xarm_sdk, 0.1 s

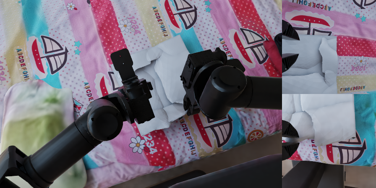R 293 -162 141, -26 12 -96, -97 0 26, 9. L 426 -12 164, 47 -8 -88, 1 -100 9, 27. Camera 160 54 929, 29 -10 -95, -34 -94 0
right.set_servo_cartesian([293.3, -162.4, 141.4, 165.0, 6.5, -91.9])
right.set_gripper_position(85)
left.set_servo_cartesian([425.5, -11.6, 163.8, 174.1, -28.0, 3.1])
left.set_gripper_position(245)

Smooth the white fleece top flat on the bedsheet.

right.set_servo_cartesian([321.5, -163.0, 147.7, 163.9, 6.2, -92.4])
right.set_gripper_position(0)
left.set_servo_cartesian([424.9, -11.9, 163.4, 174.0, -28.0, 3.2])
left.set_gripper_position(252)
